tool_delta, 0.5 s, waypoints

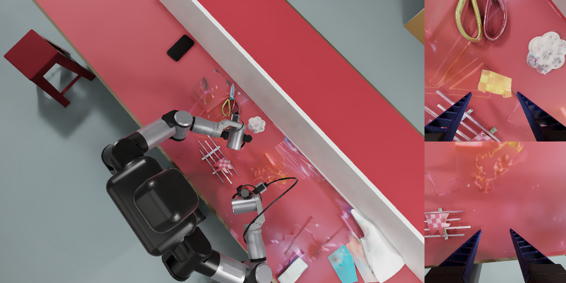R 177 1397 -76, 17 98 13, 58 1 -81, 65. L 110 1454 249, 2 98 21, 99 0 -12, 103. Camera 1498, 0 99 15, 100 0 0

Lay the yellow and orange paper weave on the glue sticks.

R500500500500500500499 L491501531500500500501
